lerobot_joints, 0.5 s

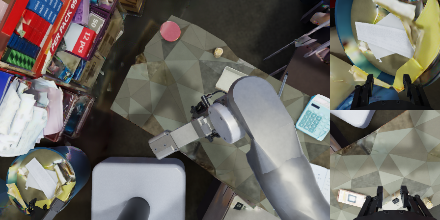R joints 120 43 -132 -83 33 -5 73, 438 -254 897, -8 15 -99, 87 49 0, 29. L joints 38 22 13 -68 25 24 11, 62 420 408, 32 39 -86, -66 -56 -50, 49. Camera 453 -200 1504, 3 5 -100, 0 -100 -5
{"right_j1.pos": 119.6, "right_j2.pos": 42.7, "right_j3.pos": -131.8, "right_j4.pos": -83.2, "right_j5.pos": 32.7, "right_j6.pos": -4.5, "right_j7.pos": 72.9, "right_grip.pos": 41, "left_j1.pos": 37.9, "left_j2.pos": 21.7, "left_j3.pos": 13.2, "left_j4.pos": -68.0, "left_j5.pos": 25.1, "left_j6.pos": 24.1, "left_j7.pos": 11.3, "left_grip.pos": 68}

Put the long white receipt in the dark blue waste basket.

{"right_j1.pos": 119.6, "right_j2.pos": 42.7, "right_j3.pos": -131.8, "right_j4.pos": -83.2, "right_j5.pos": 32.7, "right_j6.pos": -4.5, "right_j7.pos": 72.9, "right_grip.pos": 42, "left_j1.pos": 42.3, "left_j2.pos": 25.0, "left_j3.pos": 11.6, "left_j4.pos": -75.4, "left_j5.pos": 23.1, "left_j6.pos": 24.5, "left_j7.pos": 7.4, "left_grip.pos": 69}
